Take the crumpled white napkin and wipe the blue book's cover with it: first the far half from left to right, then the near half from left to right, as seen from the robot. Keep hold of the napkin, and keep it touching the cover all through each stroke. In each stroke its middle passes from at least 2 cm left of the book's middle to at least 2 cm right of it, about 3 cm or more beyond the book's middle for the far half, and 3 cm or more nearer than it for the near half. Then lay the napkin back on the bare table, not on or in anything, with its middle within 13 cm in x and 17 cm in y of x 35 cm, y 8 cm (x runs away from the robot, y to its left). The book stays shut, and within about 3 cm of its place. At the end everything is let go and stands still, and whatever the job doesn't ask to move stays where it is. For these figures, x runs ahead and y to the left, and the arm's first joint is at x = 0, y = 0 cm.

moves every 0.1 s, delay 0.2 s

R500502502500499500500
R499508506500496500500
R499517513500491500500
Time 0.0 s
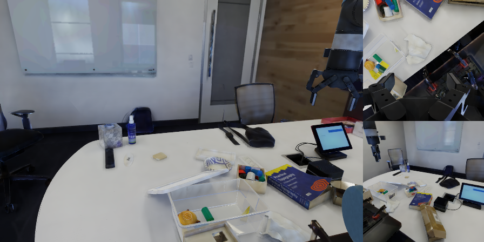C520 R612543408499600501590501456085

R497529520500485500500
R496542527500479500500
R494556532499473500500
R491568535499467500500
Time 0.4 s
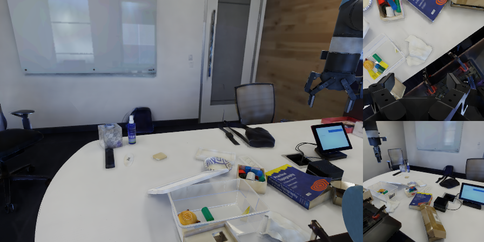C520 R612546411499600502592501462085

R489580536499462499500
R486590534499458499500
R484598529499454499500
R482604522499451499500
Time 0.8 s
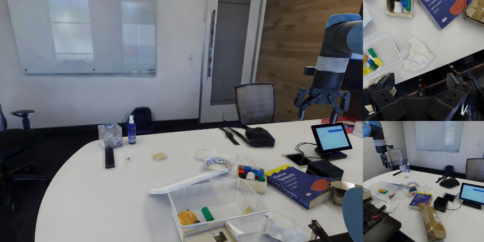C520 R611560419499600501599501486085

R481607514499449499500
R479609505499448499500
R479608496499447500500
R479605487499448500500
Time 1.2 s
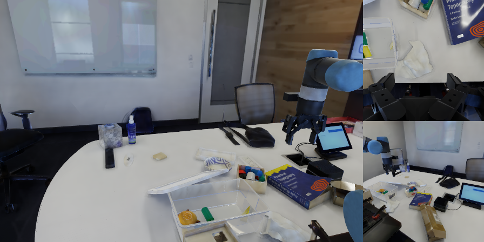C520 R607584426500600501597500525085

R480600478499448500500
R481593471499450500500
R482584466499452500500
R484575463499455499500
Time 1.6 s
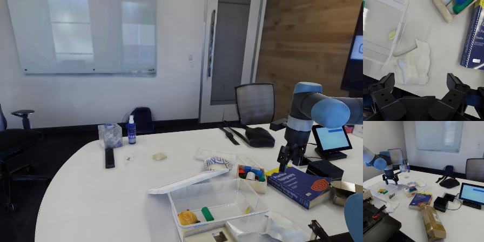C520 R602609425500600501577500564085

R486565462499459499500
R488555463499464499500
R491545466499469500500
R493535470499475500500
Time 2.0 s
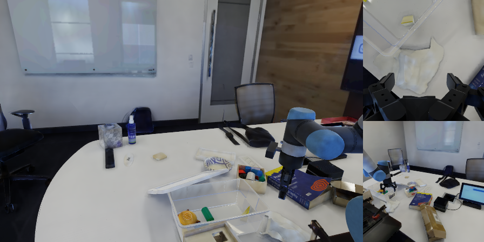C520 R598627418500600501548500588085

R495525477499482500500
R497516484499488500500
R498510489499493500500
R499506493499497500500
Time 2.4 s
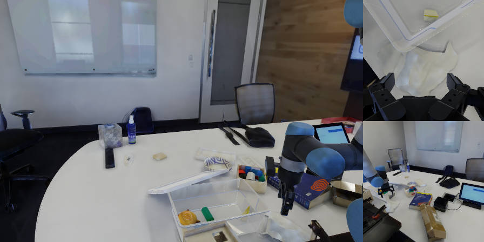C520 R596636411500600500528500596085

R499503495
R500502496
R500502496
R500502496
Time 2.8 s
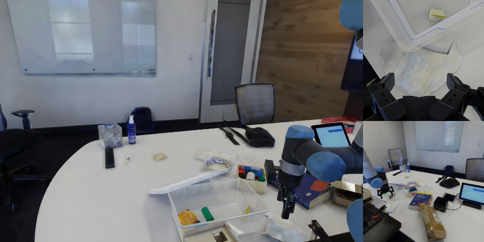C520 R596638410500600500524500597085

R500501497
hold
hold
hold
hold
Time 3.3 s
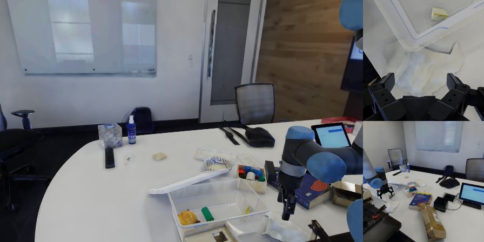C520 R596638409500600499524501597085

hold
R500505501501500500466
R501510501501500500466
R501514502501500500466
R501516501
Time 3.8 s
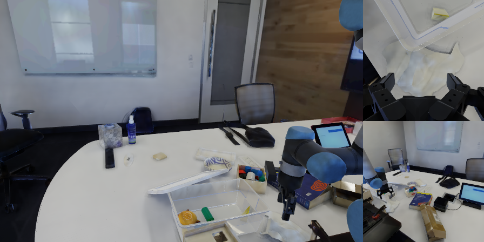C520 R596638409500600499524500597085

R501517501500500500481
R502516501500500500495
R502515501
R502514502
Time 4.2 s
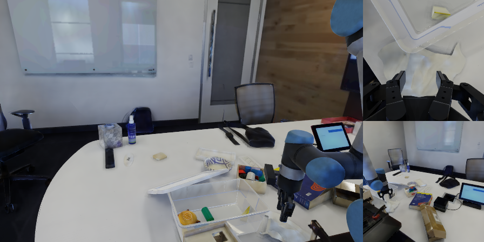C520 R596642409500600500523500597051

R502511502
R501510502
R501509502
R501509502
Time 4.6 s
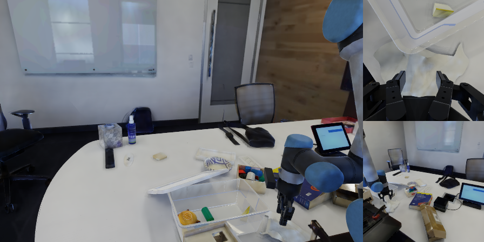C520 R596645409500600500523500597051

R501508502
R501507502
R501507502
R501506502
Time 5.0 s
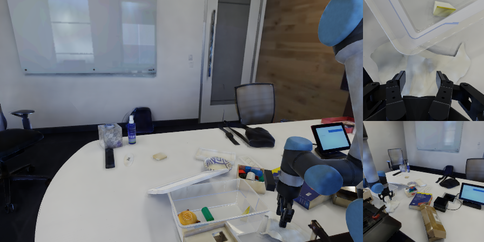C520 R596647409500600500523500597051

R501506502
R500505502
R500505502
R500504502
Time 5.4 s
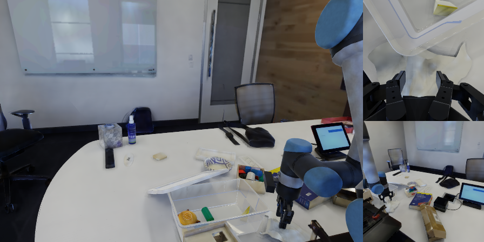C520 R596649409500600500523500597051

R500504502
R500504502
R500504502
R500504502
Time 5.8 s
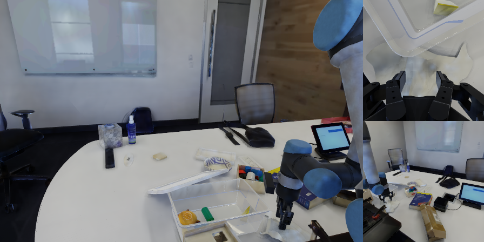C520 R596650409500600500523500597051

R500505502
R501505502
R501504502
R501503502
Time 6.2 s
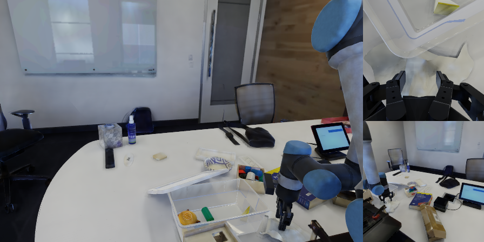C520 R596651409500600500523500597051

R500502502
R500501502
hold
hold
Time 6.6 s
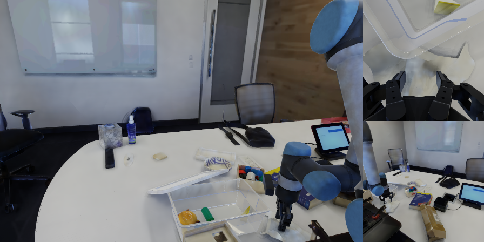C520 R596652409500600500523500597051

hold
R500500500500500500460
R500500500500500500460
R500500500500500500460
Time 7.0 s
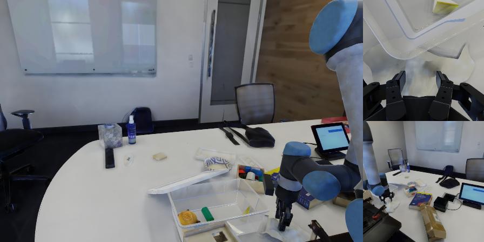C520 R596652410500600500523500597051

hold
R500500500500500500464
R500500500500500500477
R500500500500500500477
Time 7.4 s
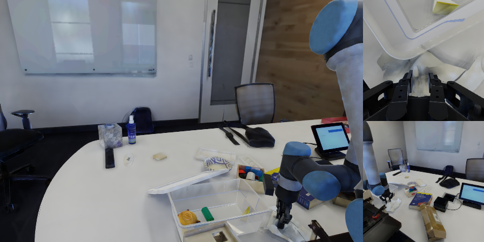C520 R596652410500600500523500597023

R501500500500500500477
R501500500
hold
hold
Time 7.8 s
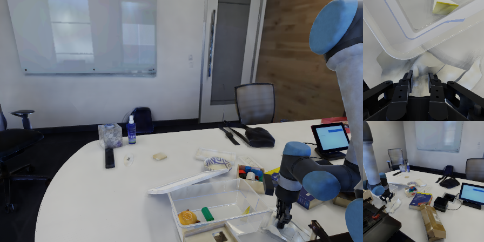C520 R596652410500600500523500597023

hold
R504496499
R508491498
R512487498
R515484498
R516482499500500500478
R515483499500500500479
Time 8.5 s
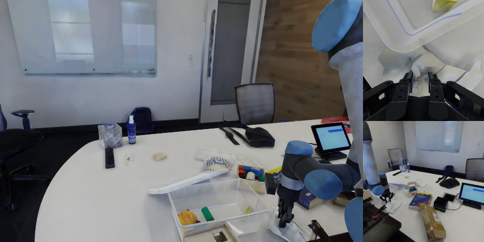C520 R598650409500600500523500597021

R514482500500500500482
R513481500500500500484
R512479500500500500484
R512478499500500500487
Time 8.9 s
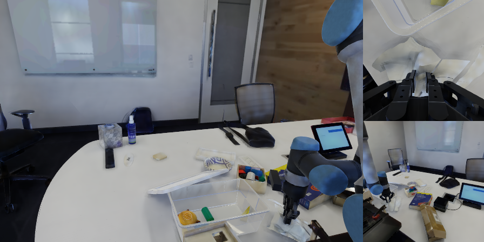C520 R602646409500600500523500597014

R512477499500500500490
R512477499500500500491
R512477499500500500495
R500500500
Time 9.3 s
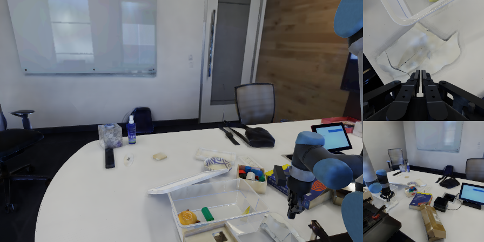C520 R605642409500600500524500597003

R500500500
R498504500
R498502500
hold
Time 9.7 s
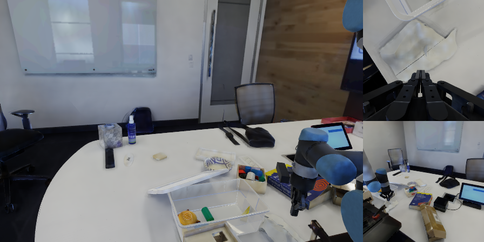C520 R606639409500600499524501597001

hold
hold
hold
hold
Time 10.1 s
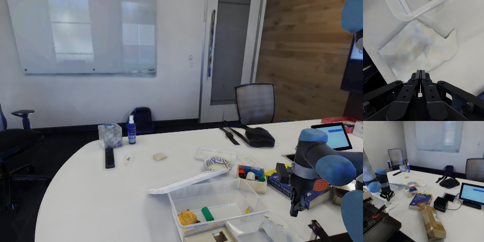C520 R606640409500600499524501597001

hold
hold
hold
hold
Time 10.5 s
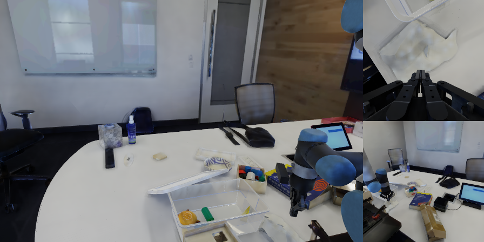C520 R606640409500600499524501597001

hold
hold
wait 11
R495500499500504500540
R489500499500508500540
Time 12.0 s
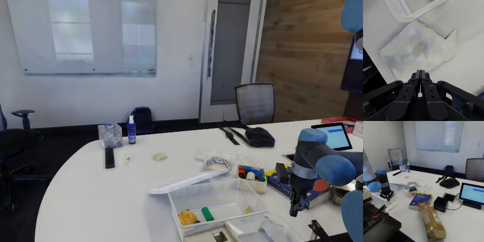C520 R606640409500600500524500597001

R485500498500511500540
R483500498500512500540
R482500497500512500540
R483501497500511500530
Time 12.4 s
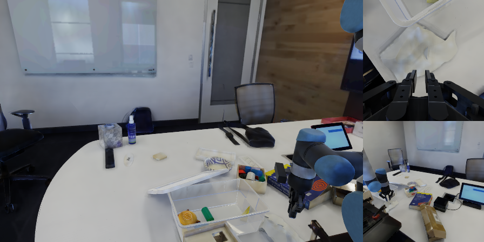C520 R604640409500600500528500596023

R484501497500510500518
R485501497500509500518
R486501497500509500500
R488501497500508500500
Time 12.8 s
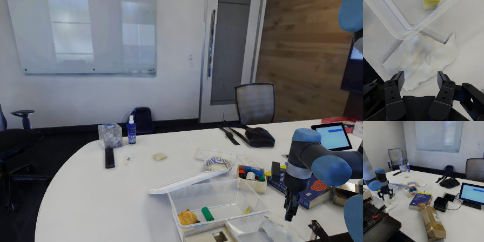C520 R600639408500600500537500593057

R490501498499507500500
R491501498499506500500
R491502498499505500500
R492501498500505500500
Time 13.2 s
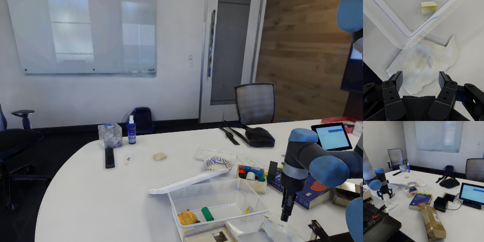C520 R597639408500600500544500590060

R492501498500505500500
R493501498500504500500
R493501498500504500500
R494501498500503500500
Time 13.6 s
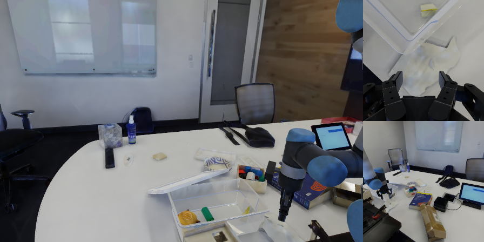C520 R595639408500600500547500588060

R494502498500503500500
R495502498500503500500
R495502498499503500500
R495501499499503500500
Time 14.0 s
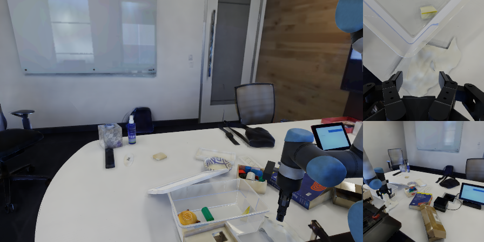C520 R594639408500600500550500587060

R495501499499503500500
R495501499500503500500
R495501498
R495501498500503500500
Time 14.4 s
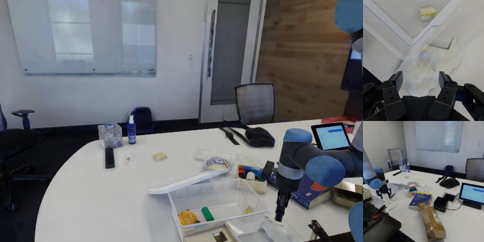C520 R593639407500600500552500585060

R495501498
R495501498
R496501499
R498501499
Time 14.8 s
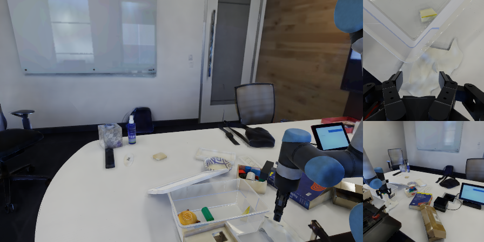C520 R592639407500600500554500584060

R498501499
R499501499
R499501499
R499501499
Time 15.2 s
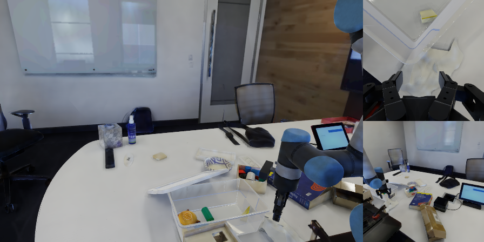C520 R591640407500600500555500584060

R500501499
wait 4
R499505501501501502491
R498510501502501503491
R498514502503502505491
R498515502504502506490
R498515502504501506500
R498514501504501506500
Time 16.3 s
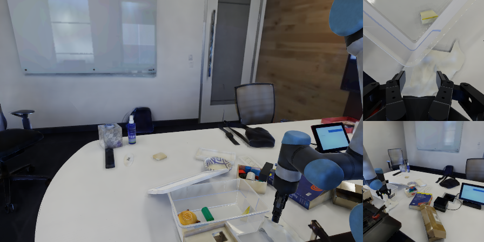C520 R591642407498600501555500583051

R498513501504501505500
R498512501503501505500
R498511501503501504500
R498510501502500503500
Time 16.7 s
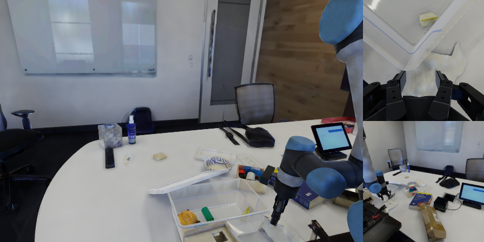C520 R590645408493600505556500583050

R499509501
R499508501
R499507500
R500507500
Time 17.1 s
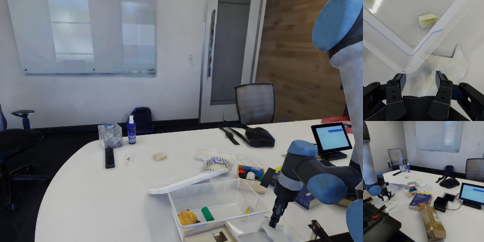C520 R590648408491599507557500583050

R500506501
R500505501
R499505501
R499504501
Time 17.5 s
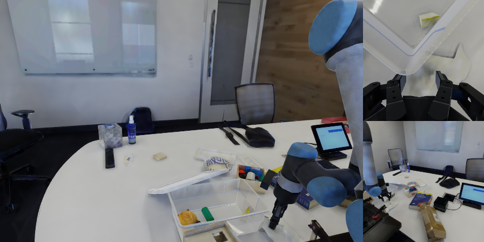C520 R590649408490599507556500583050

R499504501
R499504501
R499504501
R499504501
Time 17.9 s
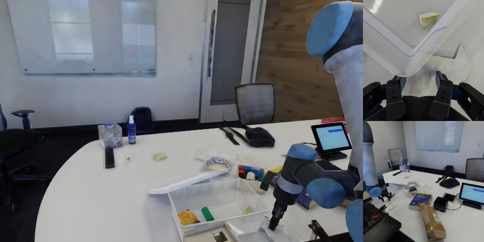C520 R590650408490599507556500583050

R499504502
R499504502
R499504502
R499503501
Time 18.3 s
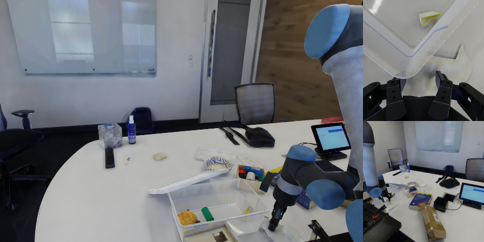C520 R590651408490599507556500583050

R499502501
hold
hold
hold
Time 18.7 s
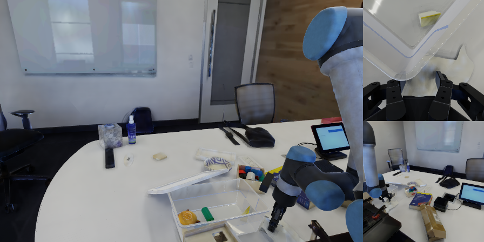C520 R590652408490599507556500583050

hold
R500500500500500500460
R500500500500500500460
R500500500500500500460
hold
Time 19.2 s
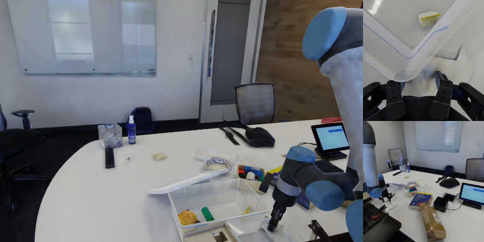C520 R589652408490599507556500583049

R500500500500500500465
R500500500500500500476
R500500500500501500475
R501500500500501500475
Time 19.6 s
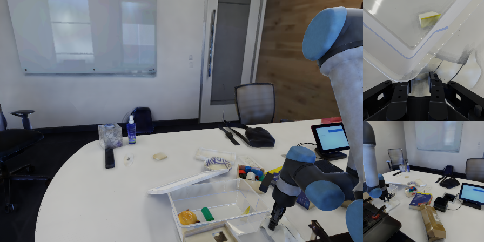C520 R589652409490599507556500583025

hold
hold
hold
hold
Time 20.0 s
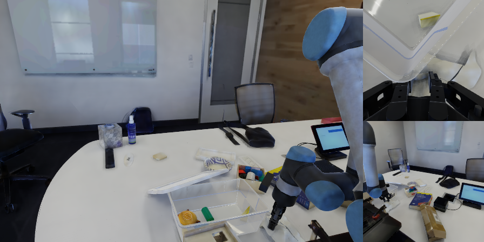C520 R589652409490599507557500582024

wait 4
R502498499
R503496499
R504494499
R505492499
R505491499
R506491498
R506490498
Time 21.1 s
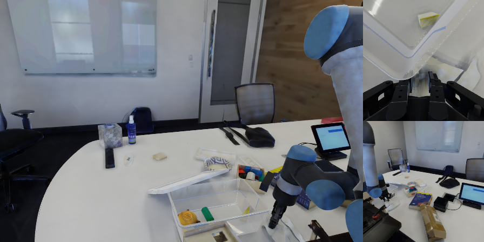C520 R590651409490599507557500582023

R506490498
R505490499500500500479
R505490499500500500482
R504492499500500500482
